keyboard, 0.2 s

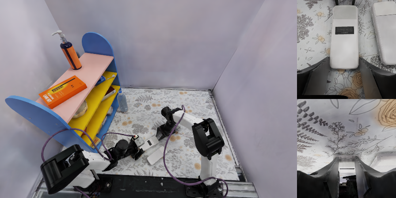R 87 839 357, -24 96 -13, 50 1 -86, 29. L -33 835 285, 76 44 47, 52 1 -85, 53. Camera 859, 1 77 64, 100 -1 0

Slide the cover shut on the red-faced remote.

R> a2 r6 i1 j1 x1 L> x13
